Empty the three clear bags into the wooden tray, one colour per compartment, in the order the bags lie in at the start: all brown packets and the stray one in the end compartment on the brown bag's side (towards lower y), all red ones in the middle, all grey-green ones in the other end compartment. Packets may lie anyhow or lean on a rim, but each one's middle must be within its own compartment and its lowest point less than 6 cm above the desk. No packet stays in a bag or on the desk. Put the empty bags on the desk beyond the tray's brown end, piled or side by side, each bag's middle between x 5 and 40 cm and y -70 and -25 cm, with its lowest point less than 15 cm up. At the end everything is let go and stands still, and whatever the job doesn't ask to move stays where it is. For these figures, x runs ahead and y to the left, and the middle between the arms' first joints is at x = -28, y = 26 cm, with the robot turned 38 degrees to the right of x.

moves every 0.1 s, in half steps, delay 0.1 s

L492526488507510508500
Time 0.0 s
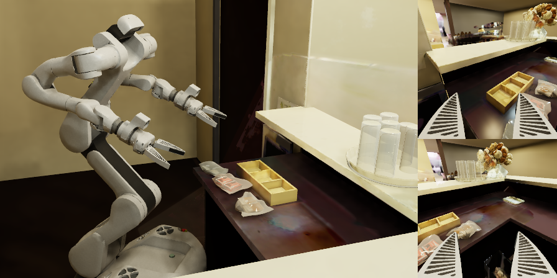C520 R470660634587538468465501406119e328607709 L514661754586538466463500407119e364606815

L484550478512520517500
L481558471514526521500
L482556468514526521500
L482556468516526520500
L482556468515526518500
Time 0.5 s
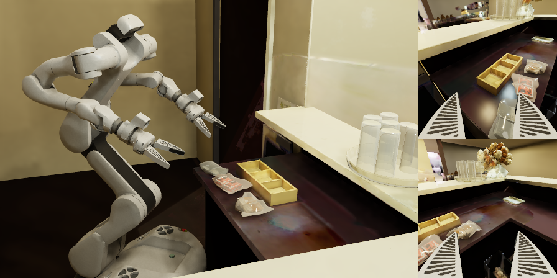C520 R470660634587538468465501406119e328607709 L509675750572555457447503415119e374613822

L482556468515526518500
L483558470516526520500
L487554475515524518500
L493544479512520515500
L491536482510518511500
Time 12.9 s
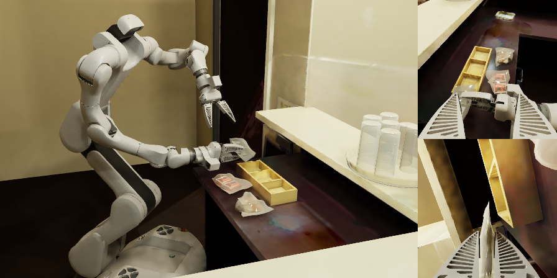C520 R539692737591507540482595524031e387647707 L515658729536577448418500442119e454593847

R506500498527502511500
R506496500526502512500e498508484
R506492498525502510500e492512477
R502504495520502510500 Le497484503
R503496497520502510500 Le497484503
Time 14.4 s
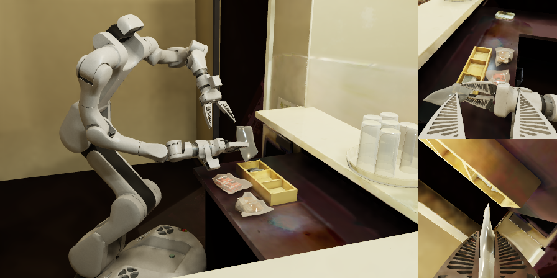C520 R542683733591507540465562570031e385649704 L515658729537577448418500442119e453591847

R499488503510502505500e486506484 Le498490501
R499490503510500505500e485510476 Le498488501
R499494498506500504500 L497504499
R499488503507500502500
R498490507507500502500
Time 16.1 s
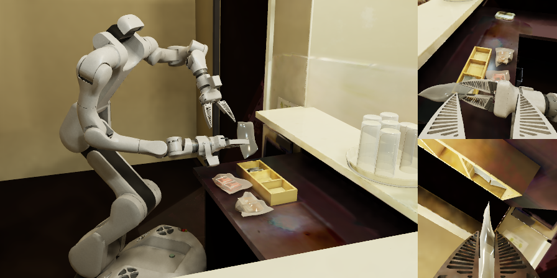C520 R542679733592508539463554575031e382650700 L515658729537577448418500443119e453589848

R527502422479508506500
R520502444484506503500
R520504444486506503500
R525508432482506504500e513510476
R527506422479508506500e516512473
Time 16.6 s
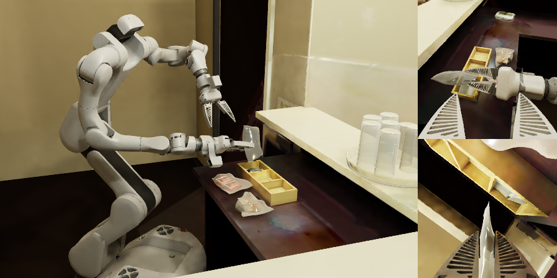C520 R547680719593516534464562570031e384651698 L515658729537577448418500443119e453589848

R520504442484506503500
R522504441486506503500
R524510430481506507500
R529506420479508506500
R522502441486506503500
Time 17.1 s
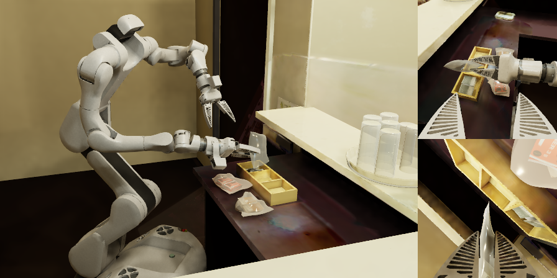C520 R553682704593525526464570562031e388653693 L515658729537577448418500443119e453589848

R522504443486506503500
R524508430480506505500
R529508420479508506500
R521504439486506503500
R520504442487506505500
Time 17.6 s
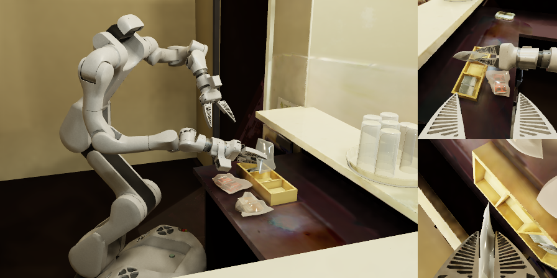C520 R558683690593531518464576554031e394654689 L515658729537577448418500442119e453589848

R524510430481506507500
R528508418479508506500
R521506439484506503500e525500493
R520504442487506505500e528498494
R524506436485506505500
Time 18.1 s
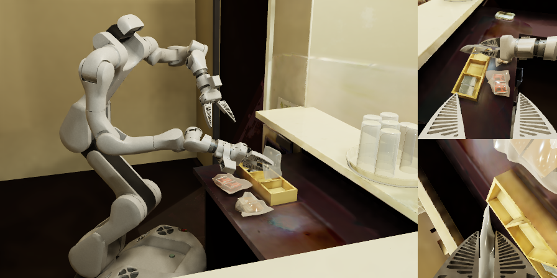C520 R563685676592537510462581545031e400655685 L515658729537577448418500442119e453589848

R527504422480508505500
R519504440484506503500
R521504439484506503500
R522508426483508506500
R525506417481508507500
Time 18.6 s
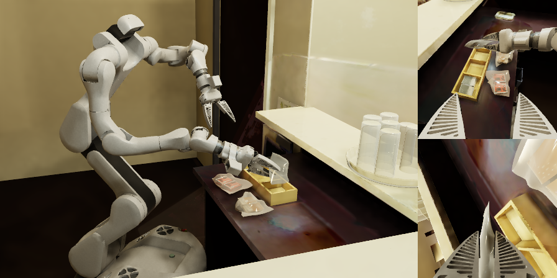C520 R569686662591542500461585536031e407654681 L515658729537577448418500442119e453589848

R518502438484506503500
R520504438484506503500e531494491
R523506428483508506500e536492489
R529504426481508507500
R521500446486506503500
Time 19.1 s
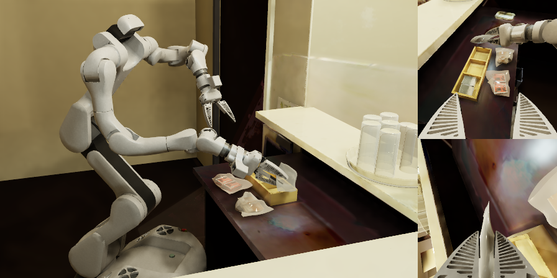C520 R574688646588545489458587526031e415653677 L515658729537577448418500442119e454588847

R519504446486504503500 L501520485503500503500
R523508434482506504500 L502542470506500504500
R526508425480506505500 L507546466510498503500
R520502448487504505500 L511526477506498500500
R519514451491502503500 L519520476508500497500
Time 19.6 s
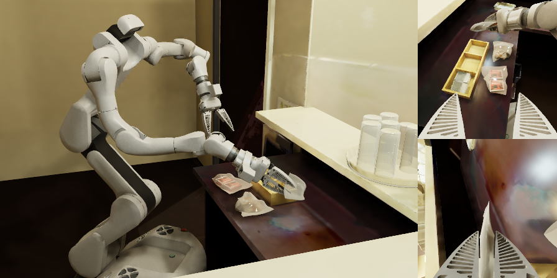C520 R579690632586547480456588517031e423650672 L513667724533581451419498442119e464580842

R521530446492502501500 L513536466507498502500
R522538437492504501500e538482487 L520530442508500499500e596636447
R512522457 L521506439505504496500e580610450
R510524475 L519508423503508497500e582596432
R513538470 L525514427504504499500
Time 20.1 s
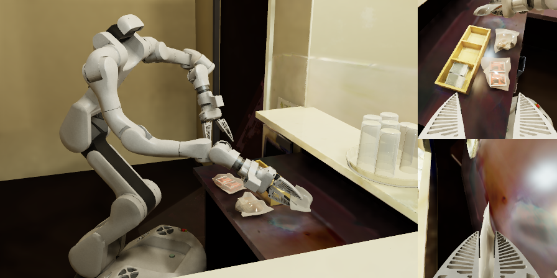C520 R584697621585547475455588514031e430647669 L513679720530586458420499440119e477593835

R511544466 L517528445505500502500
R506536476 L508534446505500502500e568488440
R504532486 L518534449504498501500
R501528491 L534518452504496499500
R502516495 L522508467e542474457
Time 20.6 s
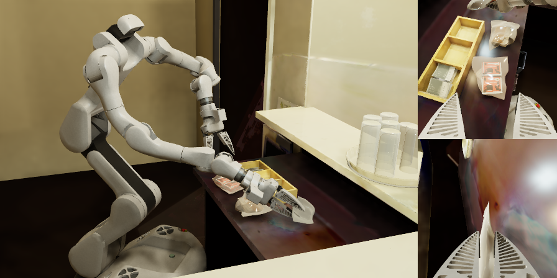C520 R585707616585547475455589513031e434645667 L513692708526590464420499440119e493600819

R501506497500500500525 L525500470501498497500
R499504498501500502525 L511512473503500501500
R500502500501500502515 L506516475
L501514480503500501500e521490469
L498514484e523482470
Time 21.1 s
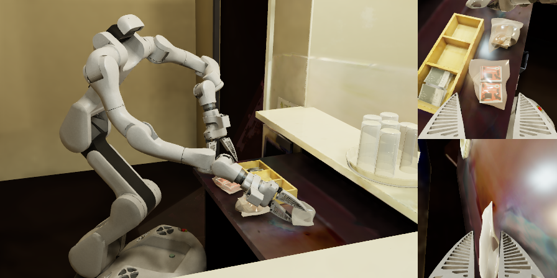C520 R585708616585547475455588513054e435644667 L516696703525591467421499439119e500598811

L510498480500500500500
L507500485
L499506490
L497508492503500501500e514482480
R499502498 L497508492e517476477
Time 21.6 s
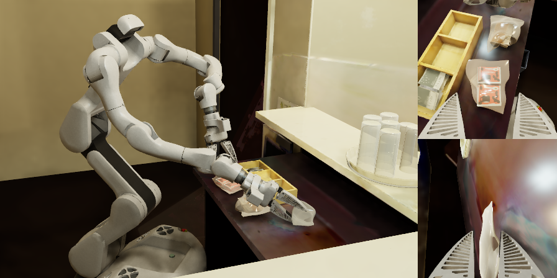C520 R586708616585547475455588513054e435644667 L516699700524592469421500439119e503596806

L511494483
L505496490
L501500496
Le507488491
Le507488491
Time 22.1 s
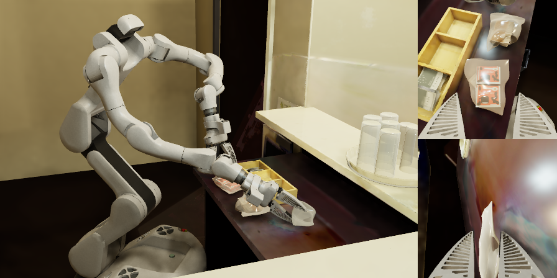C520 R585708616584547475455588513054e436644667 L516700699524592469421500438119e504594803

L506490494
L501494496
L496500499
L496500499
hold
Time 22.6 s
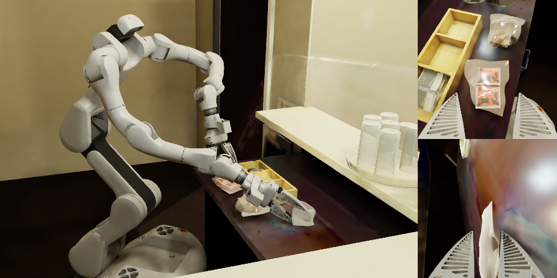C520 R585708616585547475455588513054e435644667 L517699698524592469421500438119e505592803

hold
hold
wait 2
R475496507 L500526500501502502500
R452492515 L500552500
R431496516 L499560504
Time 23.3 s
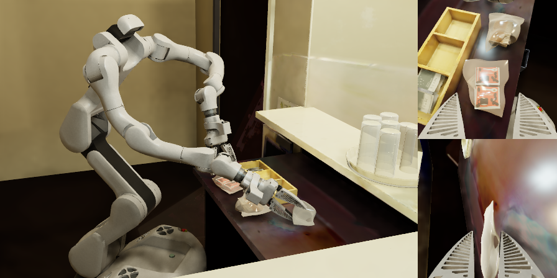C520 R584706617585546475455589513054e432646667 L517702698524592468421500439119e505593802

R425492516 L495556504503502501500
R428480517 L498540501
R431474516 L498528501
R445478511 L498518501e504496494
R448476514500500500500 L498512501500498500494e506488494
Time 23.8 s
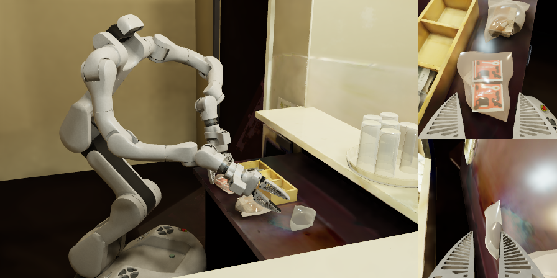C520 R569699621585546475455589513054e414653670 L516712699523592470420500440119e505598800

R445468518500498500500 L511496494497498499494
R445470518500498500500 L509496495497500499488
R443480531501492496507 L504500501499500498488
R439490543499486492507 L505500502500500500488
R441498544500484494505e425504510 L504500501500500500494
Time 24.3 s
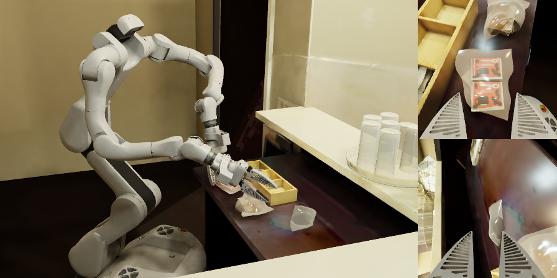C520 R557689626588543478458590510058e400656671 L516713698523592469420500440110e506596799

R441506549500482494508e427500509 L503500503500500500494
R443508561500480489507 L503500503500500500494e506484494
R439514562500480489500 L501500502500500500504e507482491
R438514558500480489500 L501488497
R438512558500478489500 L499480498
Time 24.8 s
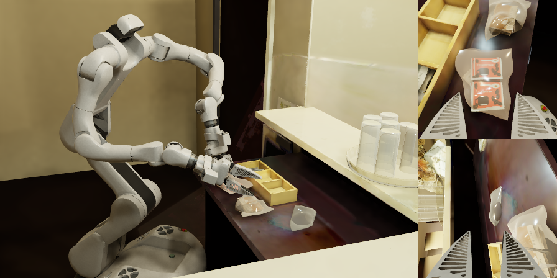C520 R544688638594533492467594502065e382656671 L516713699523592469420500440110e506594799

R438512558501478491500 L499476496
R438512558503478490500 L499468498
R438510558503478490500 L497462499
R437514556503480490500 L497460499
R437512556503480490500 L500456500499508498500e507458502
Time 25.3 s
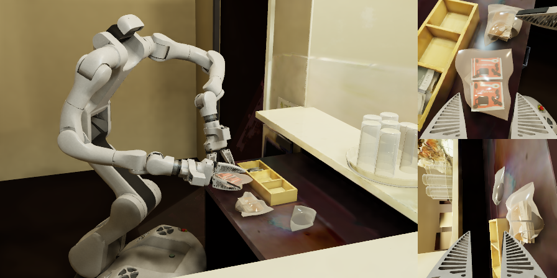C520 R531687652597522511478598497065e368652666 L516706698523592469420499439110e507590800

R437512556503480490500 L502452499500512500500e508450504
R439512554503480490500 L509442495499512498500
R439514554503478490500 L506444498499516498500
R439512554504478492500 L502446499500520500500
R444512552504480492500e485492493 L505450502500518500500
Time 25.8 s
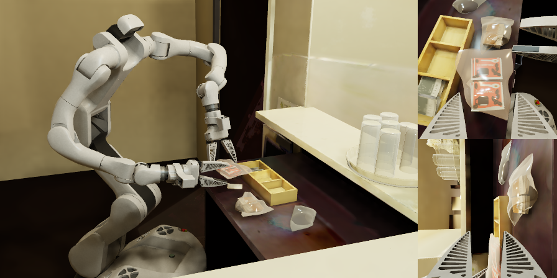C520 R517687665595510528490599497065e360648661 L516694698520592466414500449110e507581801

R462512537502488495500e492496501 L505466502500510500500
R469508526503492497500 L501486502
R470506528503490497500 L497496499e502484495
R469510532503488497500 L496498499e502484495
R474508528503490497500 L500492494
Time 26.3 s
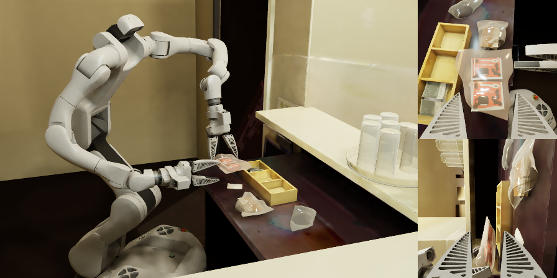C520 R508688673592504539497600498065e358647659 L517689699518592466411500454110e507575803

R480506522504494499500 L496496495
R485504518502494499500 L494498496
R487504517 L495500498
R489504517502496499500
R489502517501496497500
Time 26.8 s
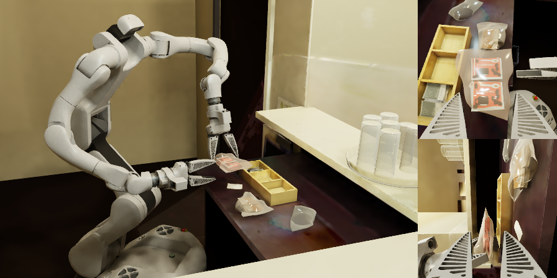C520 R505688676590501543499600499065e358647658 L517688698518592465411500454110e507574802

R488504515 Le502486495
R490504512502496499500 Le502486493
R490504512 L507492495
R493504511
R496502508 L499504503
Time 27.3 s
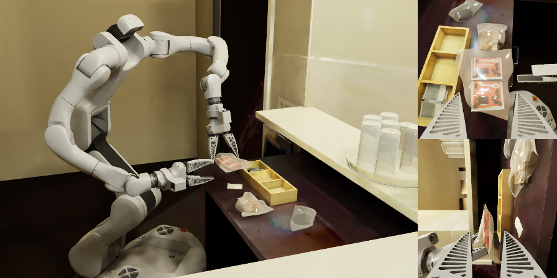C520 R503688678589500545500600500065e357646657 L517688698518592465411500454110e508573802

R496502508 L499504503
R496502508
R496502508
R498502507
R499502504
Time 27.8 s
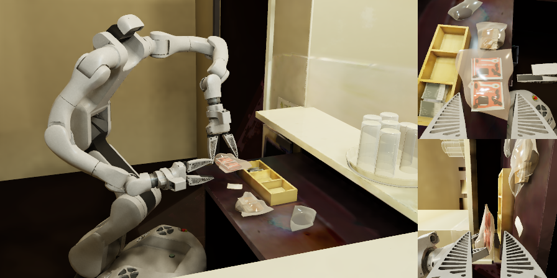C520 R503688678589500545500600500065e358647657 L516689698517592465411499454110e508573802

hold
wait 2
R517500507497498499500
R536500513497496499500
R554496515
R555494517499496498500
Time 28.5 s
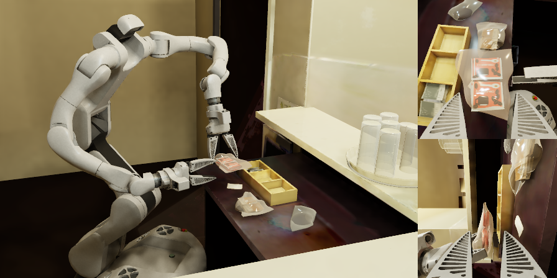C520 R506689681588501547500600499065e361648657 L516689698517592465411500454110e508572802

R540492511
R533494509499500498495
R530498513499500498495
R531496508
R527496505
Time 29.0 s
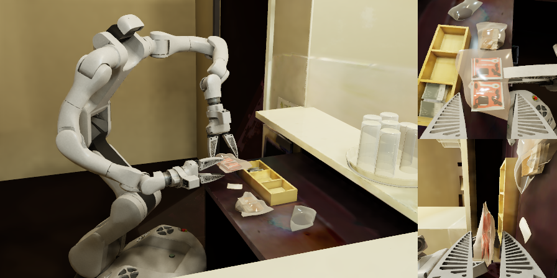C520 R515689685587500549501600499061e368651658 L516689698517592465411500454110e508572802

R518496502
R515498501500502500495
R515498501500502500495
R516496503500500500493
R515496501499500498495
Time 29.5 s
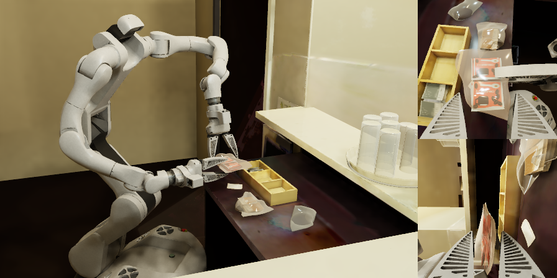C520 R518689687588500548500600499056e370652659 L516689698517592465411500454110e508572802

R515496501
R511498502
R511498500500502500495
R510500499500502500495
R508498499500500500493
